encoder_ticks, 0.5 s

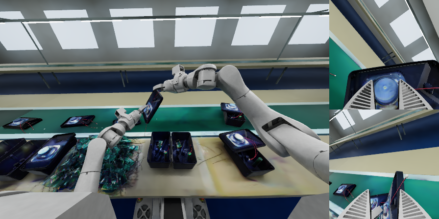R joints -26 -32 -33 -113 107 -47 -46, 503 77 391, 66 62 -43, 47 -79 -41, 53. L joints 79 6 -12 -115 -71 36 10, 514 196 234, 94 -29 -16, -3 -55 83, 46. Base. Camera -116 28 654, 83 2 -56, 1 -100 -2
1756,1679,1675,761,3263,1517,1520,53,2942,2116,1909,738,1244,2457,2164,46,0,0,2048

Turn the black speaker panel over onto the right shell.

1763,1687,1663,780,3242,1522,1534,54,2961,2098,1891,740,1222,2441,2131,1,0,0,2048
